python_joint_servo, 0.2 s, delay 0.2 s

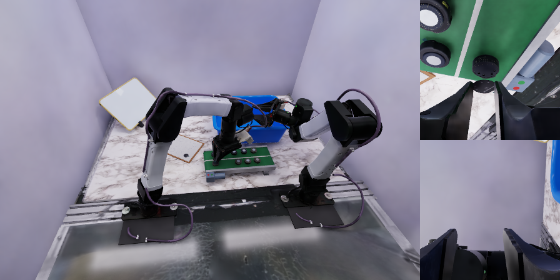R joints 1 82 23 66 -54 99, 301 -138 221, 57 82 7, -2 9 -100, 46. L joints -61 110 90 -70 0 9, 171 29 91, 0 2 -100, -93 -36 0, 22. Camera -386 112 710, 73 -6 -68, -8 -100 0
right.servo_j([0.026, 1.424, 0.402, 1.150, -0.940, 1.731])
right.gripper.move(0.046)
left.servo_j([-1.058, 1.922, 1.565, -1.225, -0.004, 0.160])
left.gripper.move(0.022)

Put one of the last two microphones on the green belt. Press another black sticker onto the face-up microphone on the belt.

left.servo_j([-1.060, 1.924, 1.552, -1.211, -0.008, 0.157])
left.gripper.move(0.012)
